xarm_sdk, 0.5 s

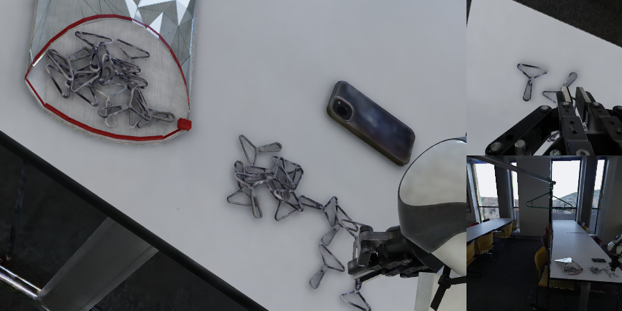R 455 -351 81, 2 0 -100, 30 96 1, 12. Camera 302 210 696, 38 -52 -76, -22 -85 47
arm.set_servo_cartesian([455.2, -351.2, 81.0, 179.4, 1.3, 162.8])
arm.set_gripper_position(121)

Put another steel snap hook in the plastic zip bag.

arm.set_servo_cartesian([462.7, -336.2, 92.4, 180.0, -0.2, 161.1])
arm.set_gripper_position(0)
